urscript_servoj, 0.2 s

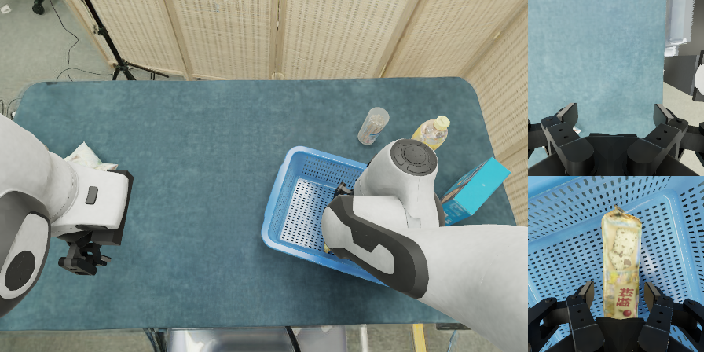R joints 7 7 -1 -146 0 153 -6, 456 -208 88, 0 0 -100, -56 -83 0, 57. L joints 0 -41 1 -153 0 111 44, 329 258 317, 0 -1 -100, -100 -3 0, 85. Camera 225 7 860, 38 1 -93, 7 -100 2
servoj([0.1144, 0.1300, -0.0248, -2.5439, 0.0076, 2.6762, -0.0998]) # right
rq_move(84) # right
servoj([0.0036, -0.7165, 0.0151, -2.6648, 0.0062, 1.9453, 0.7683]) # left
rq_move(0) # left

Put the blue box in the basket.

servoj([0.0981, -0.0064, -0.0333, -2.5347, 0.0002, 2.5302, -0.1101]) # right
rq_move(21) # right
